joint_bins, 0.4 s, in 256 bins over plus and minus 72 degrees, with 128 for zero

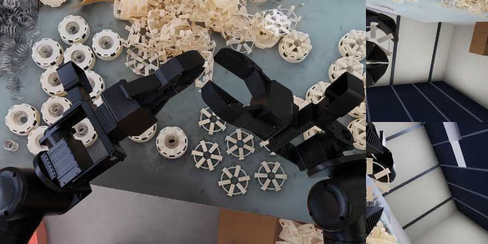R joints -8 -15 13 -99 -50 23 53, 465 -5 233, 32 89 32, 86 -13 -49, 77. L joints 4 20 -14 -118 123 22 9, 463 18 251, 69 -70 17, 0 24 97, 1. Camera 258 1 745, 22 4 -97, 17 -98 0

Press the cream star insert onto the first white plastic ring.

128 128 128 128 128 128 128 199 128 128 128 128 128 128 128 0
